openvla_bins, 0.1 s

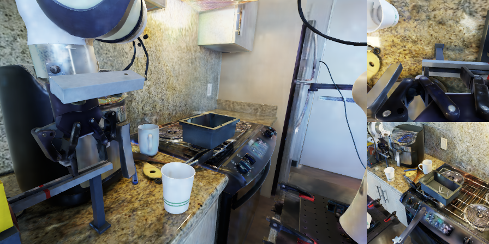R -190 83 360, 1 94 34, -55 29 -78, 55. Camera 319, 3 -97 -25

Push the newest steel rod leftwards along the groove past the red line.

126 129 125 128 128 128 165
